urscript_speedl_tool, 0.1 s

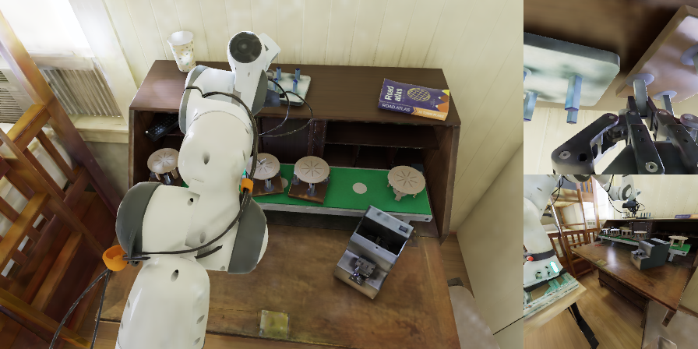R -57 637 895, -2 73 68, -100 -1 -2, 13. Camera 947, -3 77 63, 100 4 0

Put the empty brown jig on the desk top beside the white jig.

speedl(in_tool([0.012, 0.001, 0.015, 0.00, 0.00, 0.00]), a=5)
rq_move(255)
